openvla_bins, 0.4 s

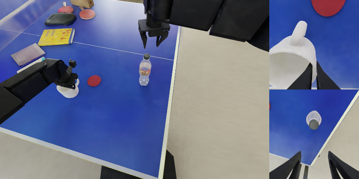R 68 -186 496, 0 50 86, 99 -15 9, 51. L -335 -13 651, 2 51 86, 98 14 -11, 6. Base. Camera 668, -1 -50 -86

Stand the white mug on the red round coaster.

128 128 128 128 128 128 132 134 119 130 129 154 177 0 128 128 128
